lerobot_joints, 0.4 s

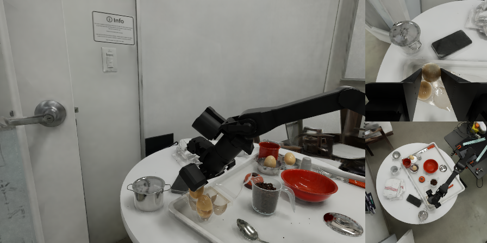R joints 28 154 131 -33 11 17, 577 272 97, 57 9 -82, 14 -99 0, 35. Camera 175 659 419, 75 -61 -25, -63 -78 2
{"j1.pos": 28.2, "j2.pos": 153.9, "j3.pos": 130.8, "j4.pos": -33.3, "j5.pos": 11.1, "j6.pos": 16.6, "grip.pos": 40}

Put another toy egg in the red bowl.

{"j1.pos": 28.2, "j2.pos": 152.9, "j3.pos": 131.9, "j4.pos": -35.2, "j5.pos": 11.1, "j6.pos": 16.6, "grip.pos": 34}
